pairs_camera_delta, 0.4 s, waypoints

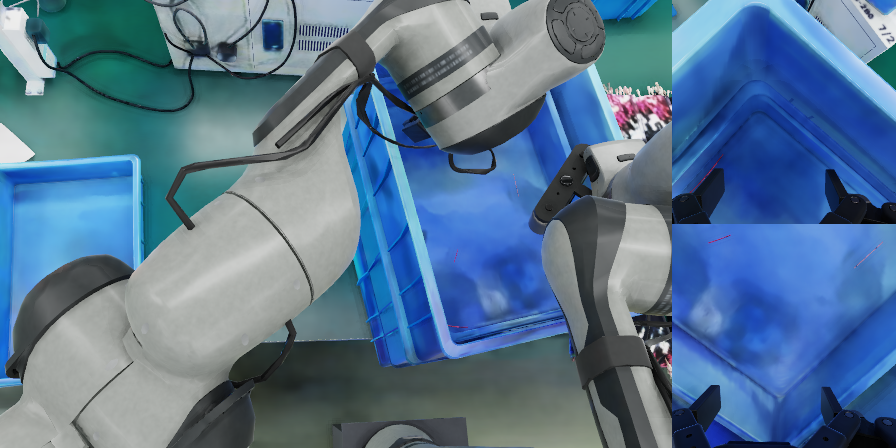R 332 58 785, 2 36 93, 60 -75 28, 85. L 134 -178 835, -23 -2 97, 61 -78 12, 85. Camera 1167, 9 -28 -96

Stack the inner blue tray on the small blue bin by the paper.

R: position x=+3 y=+18 z=+41 rotation rx=+0.0 ry=+0.2 rz=+0.1 grip=+1 | L: position x=-11 y=+7 z=+38 rotation rx=+0.4 ry=-0.2 rz=-0.1 grip=-1
